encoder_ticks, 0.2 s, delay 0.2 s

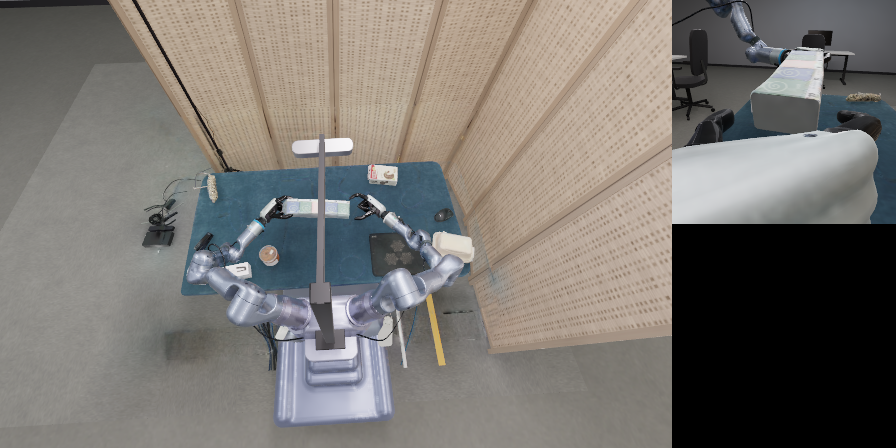R joints 21 -96 58 -65 14 -34 -62, 448 -130 232, -16 99 1, 99 16 2, 94, tips -1 75 137, -8 155 143, -18 87 88, -34 86 78, -51 86 70. L joints -37 -84 -16 -61 106 61 -98, 449 141 253, -14 -98 16, 99 -14 -4, 68, tips -8 90 123, 2 146 142, 15 85 91, 30 85 78, 46 87 67. Camera -184 -21 1300, 46 -2 -89, -5 -100 0
2287,953,2708,1314,2213,1659,1337,94,-1,75,137,-8,155,143,-18,87,88,-34,86,78,-51,86,70,1627,1092,1867,1354,3256,2741,930,68,-8,90,123,2,146,142,15,85,91,30,85,78,46,87,67

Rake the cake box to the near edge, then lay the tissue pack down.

2281,900,2731,1219,2214,1776,1288,95,-1,75,137,-8,154,143,-18,87,88,-34,86,78,-51,86,70,1627,1092,1867,1354,3255,2741,930,25,-8,89,124,2,146,142,15,85,91,30,85,78,46,87,67
